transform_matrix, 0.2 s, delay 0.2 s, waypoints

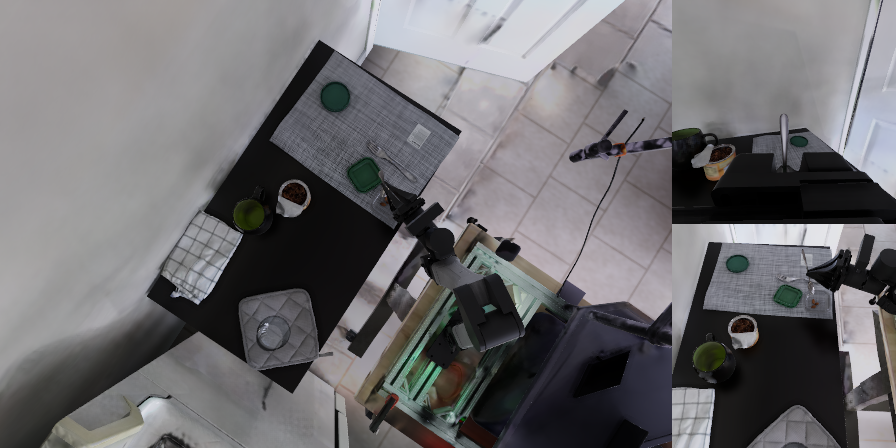R 397 -203 142, 96 -26 7, -26 -96 3, 5. Camera 414 -2 1190, 3 -5 -100, -82 -58 0
matrix: -0.066 -0.262 0.963 0.397 0.044 -0.965 -0.259 -0.203 0.997 0.025 0.075 0.142; gripper: 0.005

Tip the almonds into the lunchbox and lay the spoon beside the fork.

matrix: 0.059 -0.268 0.962 0.391 -0.039 -0.963 -0.266 -0.199 0.997 -0.022 -0.067 0.110; gripper: 0.000
